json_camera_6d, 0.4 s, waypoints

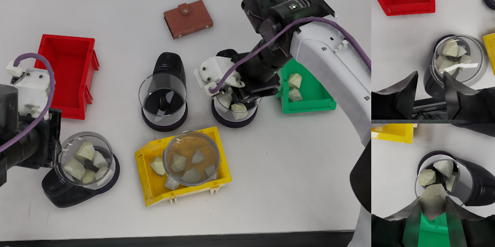R 118 -65 810, -40 42 82, -38 -88 27, 36. L -250 36 733, 10 -24 97, 99 16 -6, 40. Camera 868, 0 -36 -93
{"right": {"position": [0.118, -0.065, 0.810], "rotation": [-0.833, 0.207, -0.512, -0.384, -0.884, 0.267], "gripper": 0.036}, "left": {"position": [-0.250, 0.036, 0.733], "rotation": [0.139, -0.957, -0.254, 0.985, 0.160, -0.064], "gripper": 0.040}}

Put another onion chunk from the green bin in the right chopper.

{"right": {"position": [0.120, -0.060, 0.825], "rotation": [-0.845, 0.190, -0.500, -0.379, -0.873, 0.308], "gripper": 0.031}, "left": {"position": [-0.250, 0.036, 0.733], "rotation": [0.138, -0.957, -0.254, 0.985, 0.159, -0.065], "gripper": 0.040}}
